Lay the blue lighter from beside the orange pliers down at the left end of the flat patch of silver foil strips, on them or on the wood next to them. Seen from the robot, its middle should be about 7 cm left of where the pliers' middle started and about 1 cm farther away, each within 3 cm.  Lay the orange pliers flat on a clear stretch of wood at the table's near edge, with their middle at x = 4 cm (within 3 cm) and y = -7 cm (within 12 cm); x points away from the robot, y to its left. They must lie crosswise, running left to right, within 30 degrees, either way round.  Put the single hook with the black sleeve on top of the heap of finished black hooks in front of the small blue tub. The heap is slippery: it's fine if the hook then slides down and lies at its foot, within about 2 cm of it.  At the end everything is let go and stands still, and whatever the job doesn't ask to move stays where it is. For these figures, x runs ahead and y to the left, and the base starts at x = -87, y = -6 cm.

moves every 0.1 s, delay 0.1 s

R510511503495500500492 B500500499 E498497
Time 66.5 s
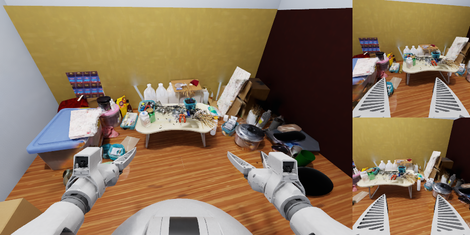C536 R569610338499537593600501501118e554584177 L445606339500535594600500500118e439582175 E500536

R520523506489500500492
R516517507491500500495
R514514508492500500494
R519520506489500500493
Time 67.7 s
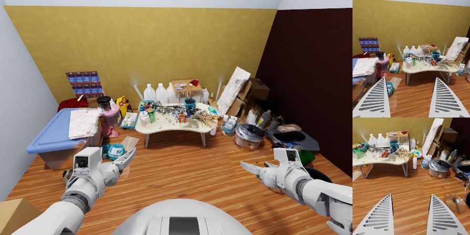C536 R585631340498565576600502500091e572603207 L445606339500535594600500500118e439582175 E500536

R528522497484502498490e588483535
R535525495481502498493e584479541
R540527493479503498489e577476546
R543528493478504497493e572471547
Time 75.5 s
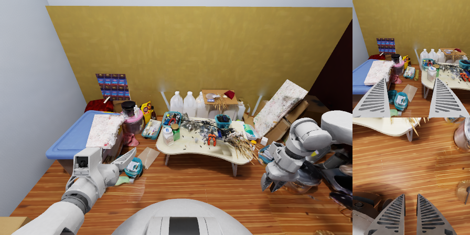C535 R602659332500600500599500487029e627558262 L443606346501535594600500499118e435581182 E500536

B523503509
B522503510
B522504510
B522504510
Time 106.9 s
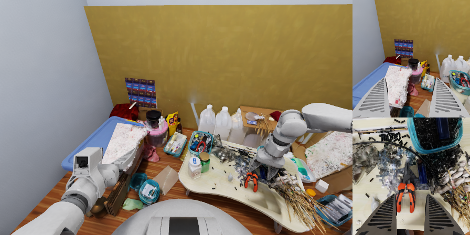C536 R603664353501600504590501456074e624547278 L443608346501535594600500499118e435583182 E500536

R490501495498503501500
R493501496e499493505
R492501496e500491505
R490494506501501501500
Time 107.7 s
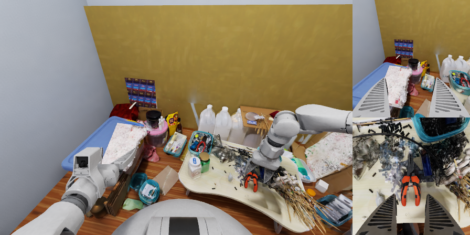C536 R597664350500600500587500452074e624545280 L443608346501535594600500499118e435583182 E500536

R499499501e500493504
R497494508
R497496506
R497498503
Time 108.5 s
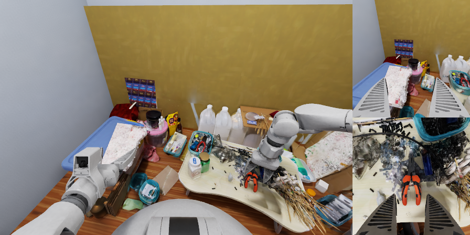C536 R597664350500600500587500451074e624544281 L443608346501535594600500499118e435583182 E500536

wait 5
R500512500
R501523499
R503526497
R502522496
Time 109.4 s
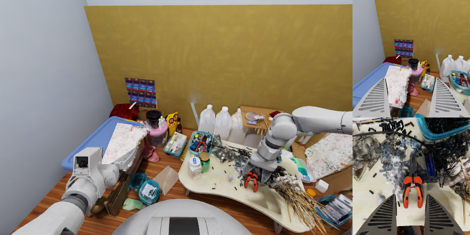C536 R596668351500600501587501451074e623545282 L443608346501535594600500499118e435583182 E500536

R502519497
R502519497
R503513497499500499494
R503507497499500499494
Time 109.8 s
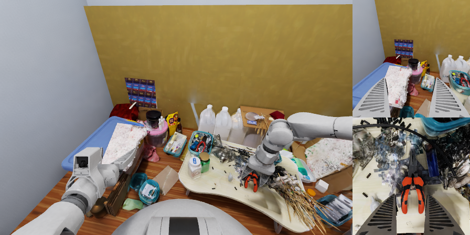C536 R596675350500600501587501451073e622547283 L443608346501535594600500499118e435583182 E500536

R502504498500500500488
R502503498500500500488
R501503498500500500488
R499502499500500500488
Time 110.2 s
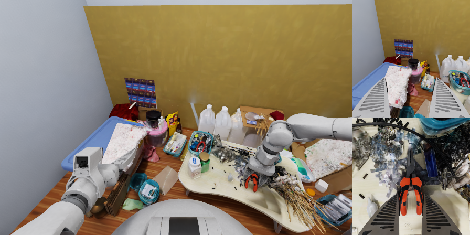C536 R597675350500600500587500451057e622548283 L443608346501535594600500499118e435583182 E500536

R498502499500500500488
R497502500500500501488
R497501500500499501488
R497501500500499501494
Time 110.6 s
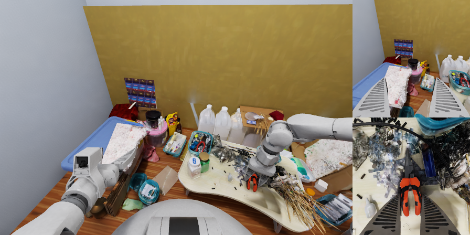C536 R598676350501600500587499451049e622548283 L443608346501535594600500499118e435583182 E500536

R497502500500500501494
R497486500500500501494
R497469500500500501504
R499474502
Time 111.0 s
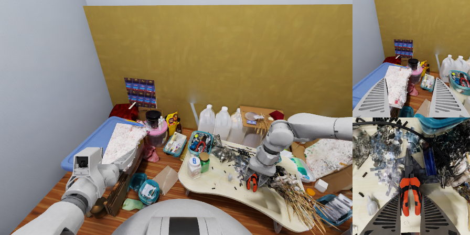C536 R597673349500600500587500451049e622547282 L443608346501535594600500499118e435583182 E500536

R500488504
R500497502
R500498501
R501498502
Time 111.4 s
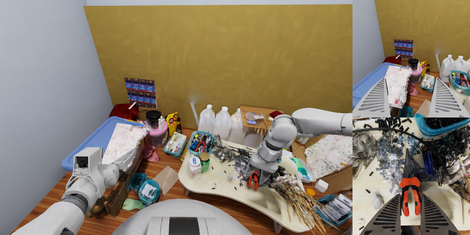C536 R597669349500600500587500451049e623545281 L443608346501535594600500499118e435583182 E500536

R501498502
hold
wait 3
R502500496500491500500
R504501491500483500500
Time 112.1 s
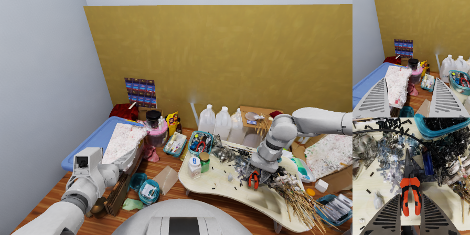C536 R597668349500600500588500453049e623545281 L443608346501535594600500499118e435583182 E500536

R505501489500480500500
R505502488499480500500
R504502487499480500500
R505502487500480500500
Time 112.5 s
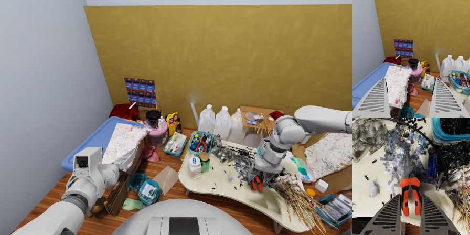C536 R599668346500600500598500478049e624544280 L443608346501535594600500499118e435583182 E500536

R504502487500480500500
R504501486499480500500
R503501487499480500500
R503501488499480500500
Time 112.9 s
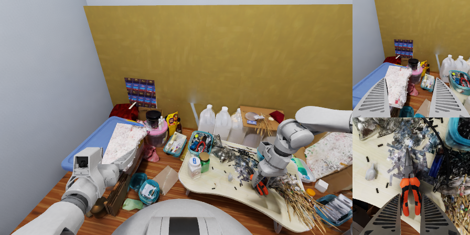C536 R601668342501600500600499506049e625543278 L443608346501535594600500499118e435583182 E500536

R503500488500480501500
R503500488500480501500
R503500488499480501500
R502501487499480500500
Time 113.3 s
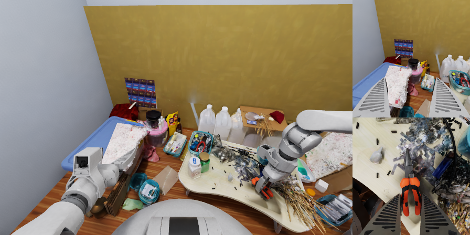C536 R603668338500600501594499534049e626542276 L443608346501535594600500499118e435583182 E500536

R503501486499480500500
R502501486499480500500
R503501487500480501500
R502501488500480501500
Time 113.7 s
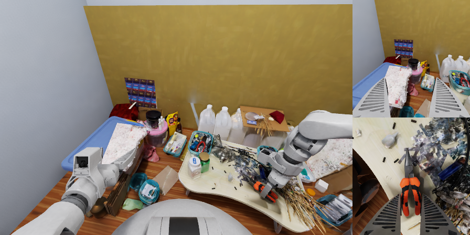C536 R605669333501600500580499560049e628541272 L443608346501535594600500499118e435583182 E500536

R501500490500480501500
R500500492500480501500
R499505494500486501500
R498509496500492501500e500495500
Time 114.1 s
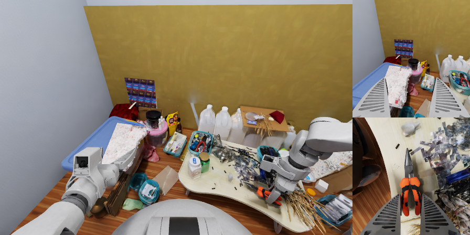C536 R607669329501600500562499579049e630540267 L443608346501535594600500499118e435583182 E500536

R499510496500495500500e500495503
R500505503501496500500
R499505502501497500500
R500507498
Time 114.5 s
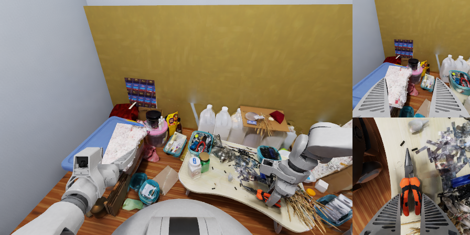C536 R607672328500600501557499582049e630539266 L443608346501535594600500499118e435583182 E500536

R500508498
R500509496
R499509496e498496508
R499507496499499501517e499495507
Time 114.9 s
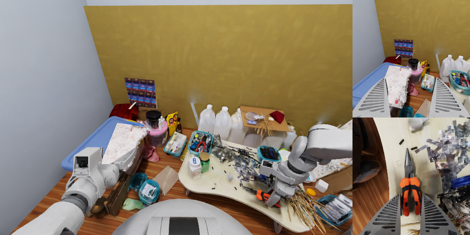C536 R607675328501600501556499583049e630539267 L443608346501535594600500499118e435583182 E500536

R499500504500499500517
R499500503500499500513
hold
hold
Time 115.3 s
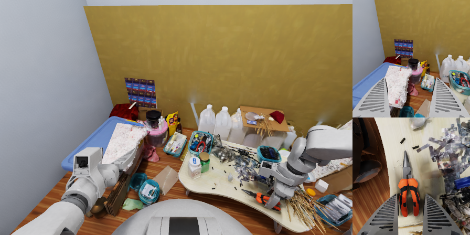C536 R607675328500600500556500583064e629538269 L443608346501535594600500499118e435583182 E500536

hold
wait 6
R501481499
R501461500
R501464512501509500500
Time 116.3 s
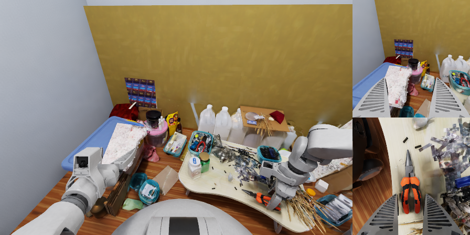C536 R607672326500600499555501584065e630537268 L443608346501535594600500499118e435583182 E500536

R502478519502516500500
R506493518501519499494
R507501514499520500494
R508503514499520499492
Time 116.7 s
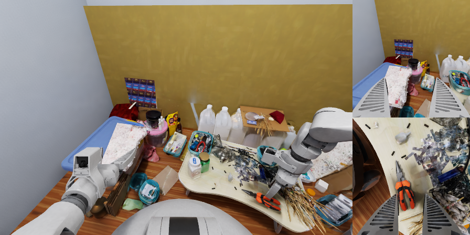C536 R607663333499600501571500570061e629536269 L443608346501535594600500499118e435583182 E500536

R509503515499520499500
R508503514499520499494
R508503515499520499500
R507503515499520499495
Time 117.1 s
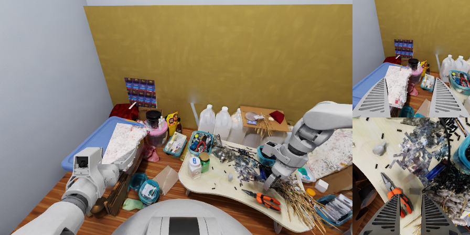C536 R610664340500600501588500547052e627537276 L443608346501535594600500499118e435583182 E500536

R507503515499520499500
R507503515500520500494
R507502516500520500500
R506502517500521500494e491502515
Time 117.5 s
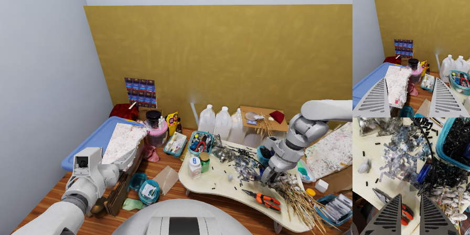C536 R612664347500600500598500520045e624539282 L443608346501535594600500499118e435583182 E500536

R506502518500520499500
R505500513500512499500
R503500511500510500500
R501501510500512500500
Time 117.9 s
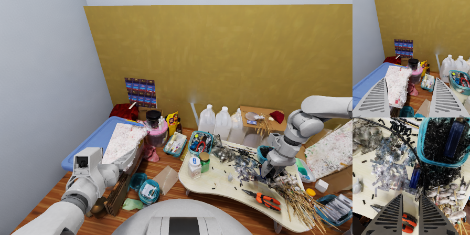C536 R615664352500600500600500496040e621540286 L443608346501535594600500499118e435583182 E500536

R503501511500512500500
R501501507500507500500
R501500506500506500494
R500500506500507500494
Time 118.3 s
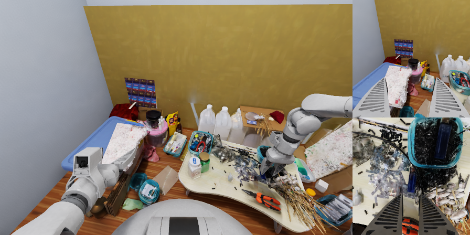C536 R616665355500600500599500483039e620541288 L443608346501535594600500499118e435583182 E500536

R501500507500507500500
R500501507500507500500
R500501507500507500500
R500501506500506500500
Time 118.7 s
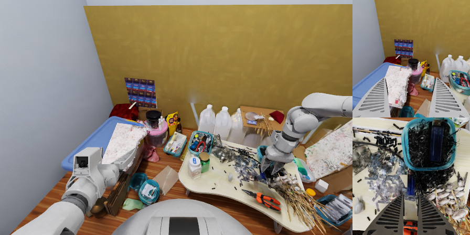C536 R616665358500600500596500474034e619541290 L443608346501535594600500499118e435583182 E500536

R499500503500504500500
hold
R498500500
R498500500
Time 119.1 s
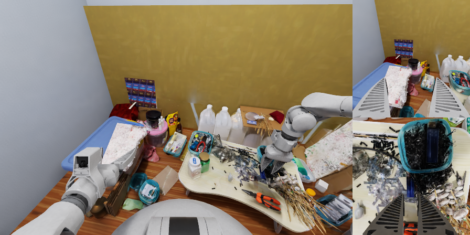C536 R617665359501600500595499470034e618542290 L443608346501535594600500499118e435583182 E500536

R498500500
hold
hold
hold
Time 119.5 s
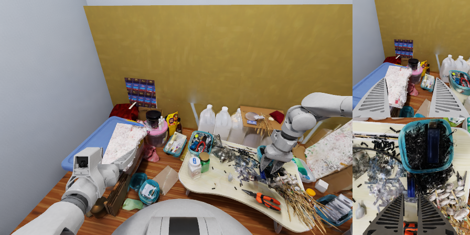C536 R617665359501600500595500469034e618542291 L443608346501535594600500499118e435583182 E500536

R500511503500498500500
R501521506
R501522503
R500518500
R500516500
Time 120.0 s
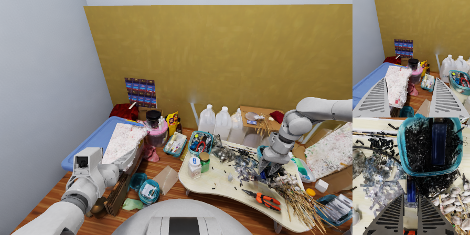C536 R617671360500600500596500470034e615546293 L443608346501535594600500499118e435583182 E500536

R501515501
R501510501500499500495
R500504501500499500495
R500501501500499500490
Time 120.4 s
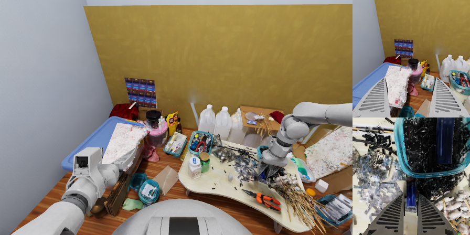C536 R617675360500600500596500471030e613548294 L443608346501535594600500499118e435583182 E500536

R500500501500499500490
R500500500500499500490
R500500500500499500490
R500500500500500500495
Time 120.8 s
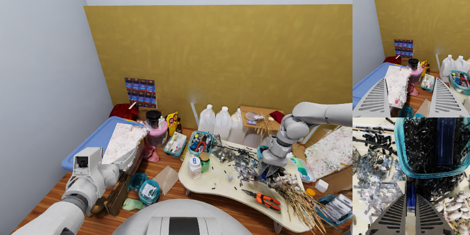C536 R617676360500600500596500471021e613549294 L443608346501535594600500499118e435583182 E500536

R500500500500500500495
R497497499500500500495
R494493498500500500505
R490491497
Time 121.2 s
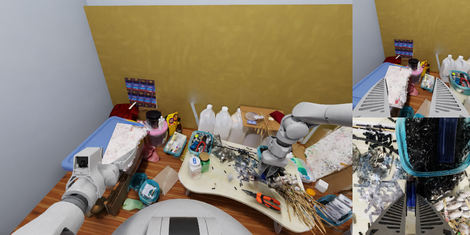C536 R616675359500600500596500472021e614548294 L443608346501535594600500499118e435583182 E500536

R489492498
R491494498
R489489499
R486483499
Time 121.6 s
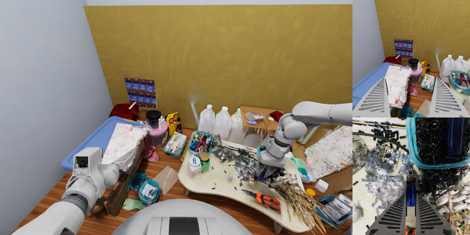C536 R611673358500600500596500472021e616546291 L443608346501535594600500499118e435583182 E500536

R491487501
R498494502e502502497
R502498501e501504498
R503502496
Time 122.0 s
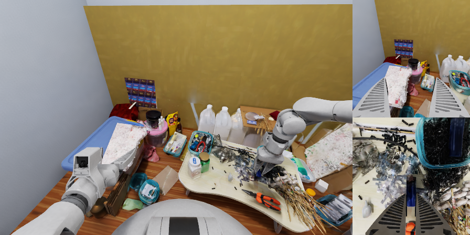C536 R608668359499600501596501472021e618544290 L443608346501535594600500499118e435583182 E500536

R503502496
R503502497
R502501499
hold
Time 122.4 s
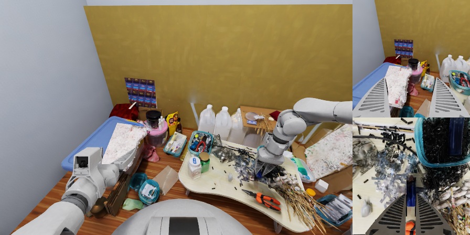C536 R608669358500600501596500472021e618544290 L443608346501535594600500499118e435583182 E500536

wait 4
R485500502499500500500
R470500504498500500500
R461501506
R461501507498499501500
R463500506
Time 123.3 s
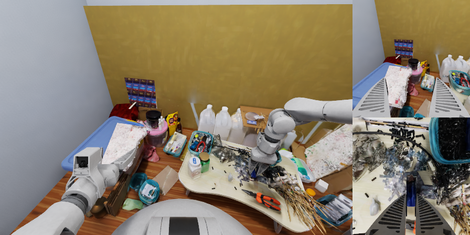C536 R599669359500600498596499471021e615545293 L443608346501535594600500499118e435583182 E500536

R468500506499500501500
R475500505499500502500
R481505504
R486509503
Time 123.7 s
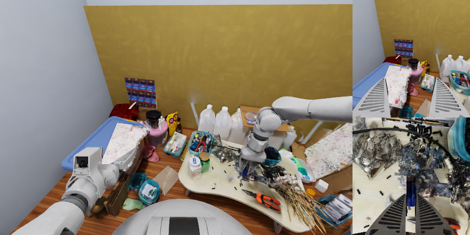C536 R589669360500600496596499472021e611546297 L443608346501535594600500499118e435583182 E500536

R487510501
R488508502
R490506503
R491504503
